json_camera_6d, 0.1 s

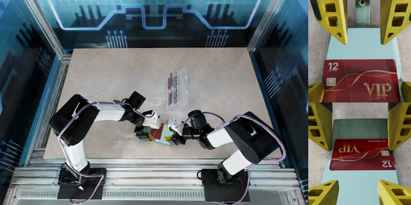R 64 146 964, -81 10 58, 25 -84 48, 41. L 1 131 977, 69 50 53, -24 84 -48, 85. Camera 933, -1 -51 -86
{"right": {"position": [0.064, 0.146, 0.964], "rotation": [-0.531, -0.536, -0.656, 0.247, -0.839, 0.485], "gripper": 0.041}, "left": {"position": [0.001, 0.131, 0.977], "rotation": [0.686, -0.202, -0.699, -0.241, 0.843, -0.481], "gripper": 0.085}}

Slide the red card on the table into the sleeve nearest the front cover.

{"right": {"position": [0.064, 0.146, 0.964], "rotation": [-0.532, -0.535, -0.656, 0.248, -0.839, 0.484], "gripper": 0.042}, "left": {"position": [0.002, 0.133, 0.978], "rotation": [0.688, -0.202, -0.697, -0.244, 0.841, -0.484], "gripper": 0.081}}
